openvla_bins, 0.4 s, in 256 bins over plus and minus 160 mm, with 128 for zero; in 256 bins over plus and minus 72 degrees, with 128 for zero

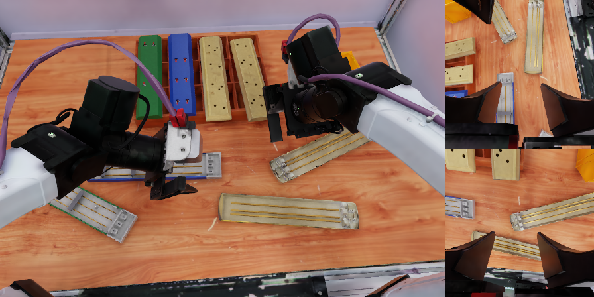R 141 -38 640, -12 -2 99, 98 -18 11, 77. L -53 37 580, 84 18 50, 0 94 -34, 73. Camera 697, 2 -46 -89

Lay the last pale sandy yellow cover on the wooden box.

128 128 128 128 128 128 224 128 128 128 128 128 128 214
